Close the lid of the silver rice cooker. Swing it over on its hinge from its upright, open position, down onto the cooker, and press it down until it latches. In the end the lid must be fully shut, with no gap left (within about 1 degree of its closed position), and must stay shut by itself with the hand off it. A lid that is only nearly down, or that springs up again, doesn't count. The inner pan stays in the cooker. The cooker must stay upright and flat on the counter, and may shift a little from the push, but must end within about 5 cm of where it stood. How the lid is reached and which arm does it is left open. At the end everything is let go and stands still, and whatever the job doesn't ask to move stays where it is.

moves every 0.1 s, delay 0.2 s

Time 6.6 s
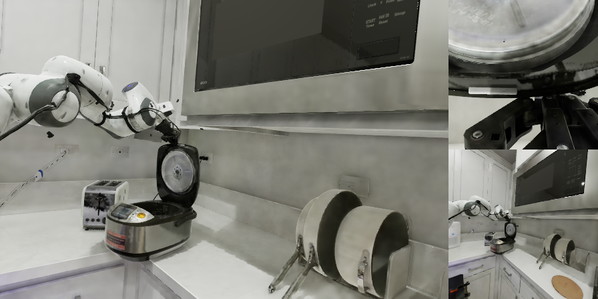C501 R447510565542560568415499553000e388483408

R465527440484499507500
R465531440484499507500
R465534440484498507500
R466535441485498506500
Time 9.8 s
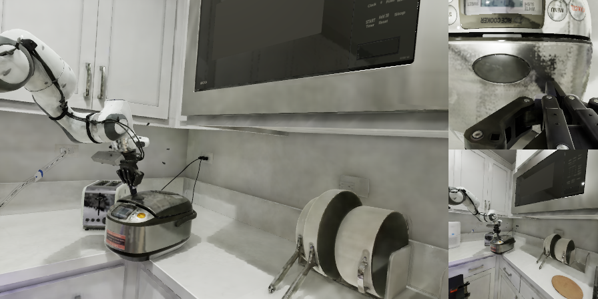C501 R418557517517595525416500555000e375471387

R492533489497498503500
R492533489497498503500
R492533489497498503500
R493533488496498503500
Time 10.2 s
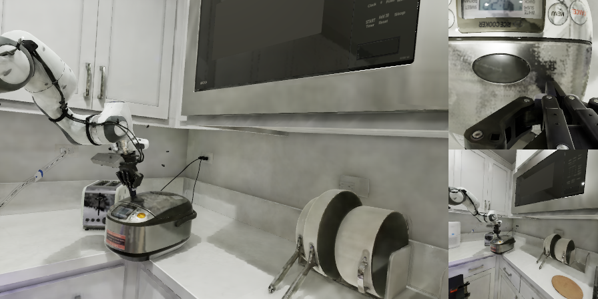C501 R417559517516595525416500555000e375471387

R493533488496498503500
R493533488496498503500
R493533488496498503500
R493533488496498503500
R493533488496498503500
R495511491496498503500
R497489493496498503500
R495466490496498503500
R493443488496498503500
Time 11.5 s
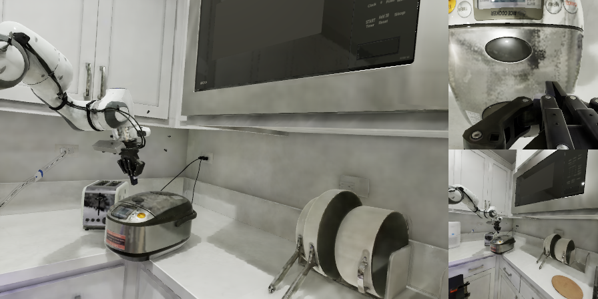C501 R418544516516596524417500556007e373470385

R481474478497497503540
R485490485497497504540
R488499490497496504540
R490503493497496504540
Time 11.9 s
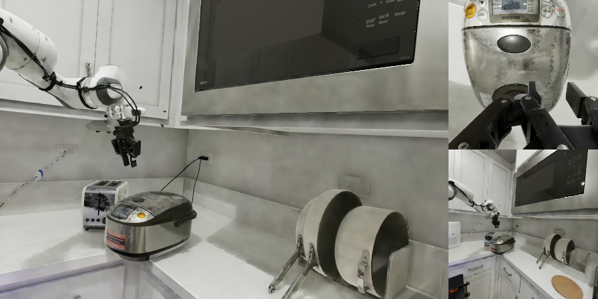C501 R415529510518596524417501556041e368469379

R491503493497496503532
R491503493498496503524
R492502495498497503515
R495500496499498502506
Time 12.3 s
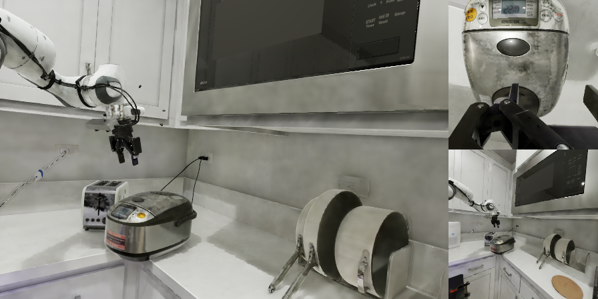C501 R413530509516596523417501555076e368468378

R497499497
R499498498
R499498498
R500499499
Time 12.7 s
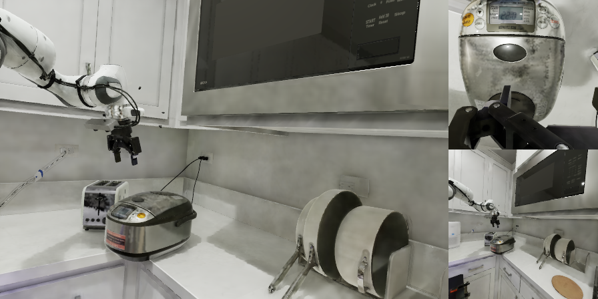C501 R412530508513597522415500553087e368468378

hold
hold
hold
hold
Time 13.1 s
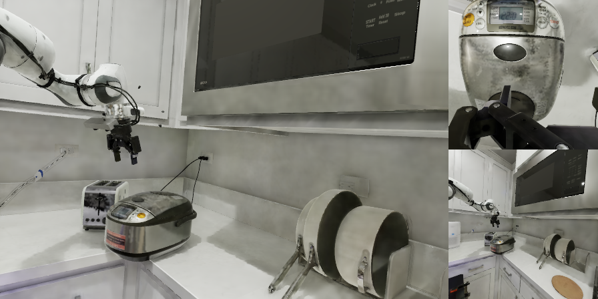C501 R412530508513597522415500553087e368468378

hold
hold
hold
hold
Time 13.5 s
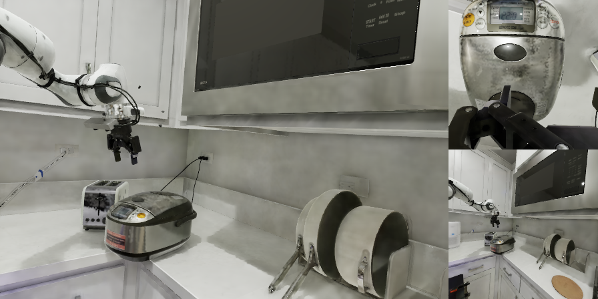C501 R412530508513597522415500553087e368468378

hold
hold
hold
hold
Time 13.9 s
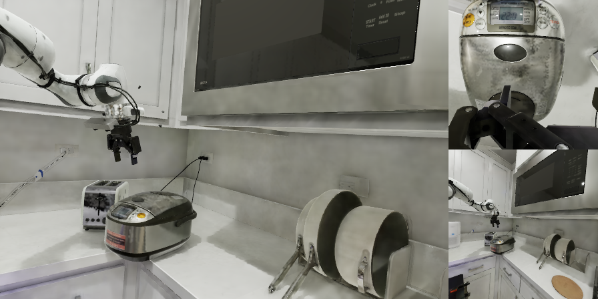C501 R412530508513597522415500553087e368468378

hold
hold
hold
hold
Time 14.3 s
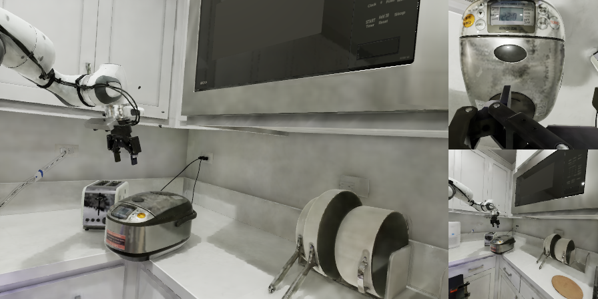C501 R412530508513597522415500553087e368468378

done
